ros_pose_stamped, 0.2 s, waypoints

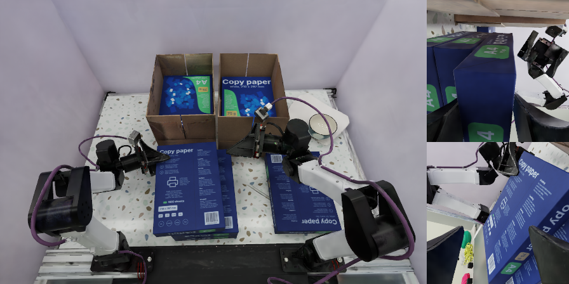R 283 -44 231, 19 98 -2, 46 -11 -88, 86. L 304 178 123, 43 -89 -15, 5 -14 99, 53. Camera -80 -1 851, 54 1 -84, 0 -100 -2
right_pose: {position: {x: 0.2835, y: -0.0438, z: 0.2313}, orientation: {x: -0.707, y: -0.109, z: -0.235, w: 0.658}}
right_gripper: {position: 0.0858}
left_pose: {position: {x: 0.3042, y: 0.1781, z: 0.1228}, orientation: {x: 0.741, y: 0.162, z: 0.151, w: 0.634}}
left_gripper: {position: 0.0533}

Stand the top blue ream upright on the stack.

right_pose: {position: {x: 0.2810, y: -0.0276, z: 0.2490}, orientation: {x: -0.669, y: -0.172, z: -0.235, w: 0.684}}
right_gripper: {position: 0.0870}
left_pose: {position: {x: 0.3108, y: 0.1815, z: 0.1596}, orientation: {x: 0.737, y: 0.117, z: 0.198, w: 0.635}}
left_gripper: {position: 0.0134}
